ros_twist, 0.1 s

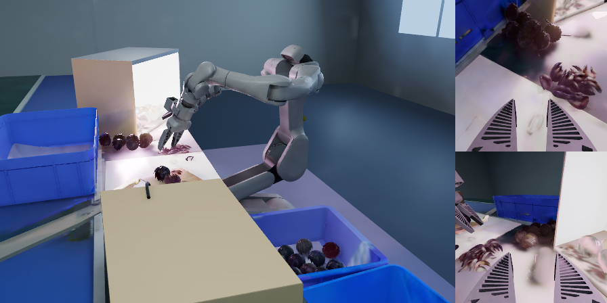R 539 -253 95, 84 43 -34, 45 -89 -1, 84. L 627 78 69, 29 -43 -85, -88 -46 -6, 63. Camera 954 1751 657, -32 -88 -34, -94 34 0

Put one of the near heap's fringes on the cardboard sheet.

right_twist: {linear: {x: 0.000, y: 0.000, z: 0.000}, angular: {x: 0.00, y: 0.00, z: 0.00}}
right_gripper: {position: 0.086}
left_twist: {linear: {x: -0.004, y: -0.105, z: 0.001}, angular: {x: 0.05, y: 0.02, z: -0.31}}
left_gripper: {position: 0.064}
